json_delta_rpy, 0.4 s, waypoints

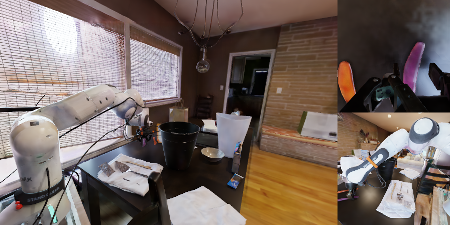R 678 349 16, 8 12 -99, -81 59 1, 48. Camera 8 -625 549, 69 69 -20, 71 -70 3

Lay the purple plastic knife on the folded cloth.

{"arm": {"position": {"x": 10.4, "y": 8.6, "z": -8.4}, "rotation": {"roll": 0.9, "pitch": -1.3, "yaw": 0.6}, "grip": 0.00}}
